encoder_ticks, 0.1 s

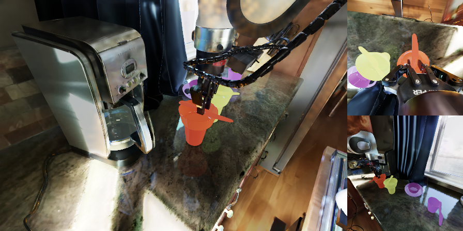R joints 5 -8 13 -136 2 129 10, 460 156 146, 0 1 -100, -11 99 1, 32. Camera 242 518 426, 55 -58 -60, -73 -68 0
2110,1960,2194,504,2075,3519,2162,32

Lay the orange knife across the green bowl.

2109,1970,2194,514,2067,3516,2164,32
